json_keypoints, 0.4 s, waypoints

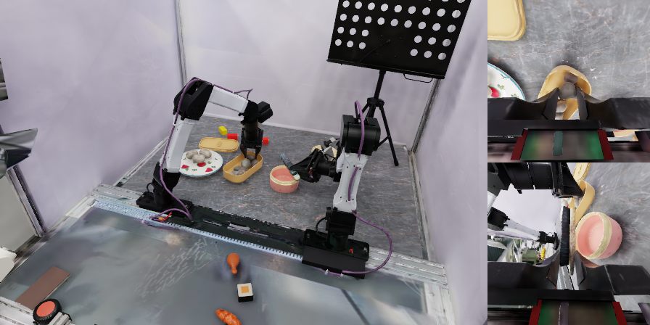R 245 -117 103, 29 94 -17, 33 -27 -91, 32. L 364 91 53, 37 8 -93, 20 -98 0, 38. Camera -778 -256 817, 79 26 -56, 32 -95 0
{"right": {"points": [209.5, -229.6, 124.4, 236.1, -109.8, 126.8, 253.0, -123.7, 80.1]}, "left": {"points": [320.0, 81.3, 163.9, 369.9, 62.4, 52.5, 358.4, 119.1, 52.8]}}

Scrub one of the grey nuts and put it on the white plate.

{"right": {"points": [209.5, -229.6, 124.4, 241.3, -114.0, 112.6, 247.8, -119.4, 94.5]}, "left": {"points": [313.5, 83.0, 217.4, 363.7, 81.6, 108.0, 360.0, 101.3, 107.8]}}
